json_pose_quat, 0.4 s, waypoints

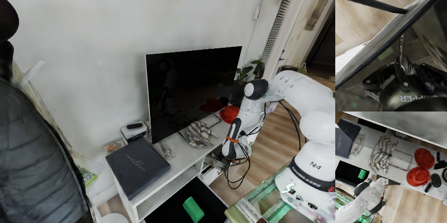R 419 -100 326, 21 5 -98, 22 97 10, 20. Camera -28 632 1222, 75 -41 -52, -47 -88 2
{"arm": {"position": [0.419, -0.100, 0.326], "rotation": [0.103, 0.117, 0.987, 0.038], "gripper": 0.020}}

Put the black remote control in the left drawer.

{"arm": {"position": [0.404, -0.103, 0.394]}}
